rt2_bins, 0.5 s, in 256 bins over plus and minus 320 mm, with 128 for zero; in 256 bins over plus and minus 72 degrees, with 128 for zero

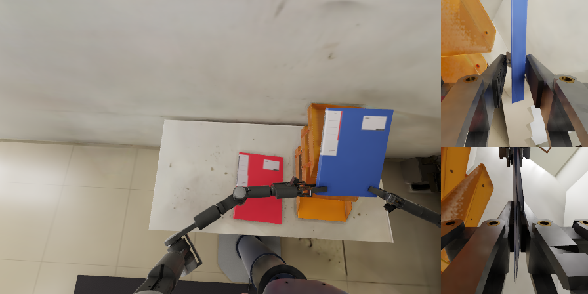R 373 -376 263, 34 92 18, -49 1 87, 4. L 372 -179 258, 10 -99 6, -48 1 88, 23. Camera 265 226 1119, 29 2 -96, 4 -100 0

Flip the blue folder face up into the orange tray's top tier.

0 128 128 128 128 128 128 255 128 135 128 128 128 128 133
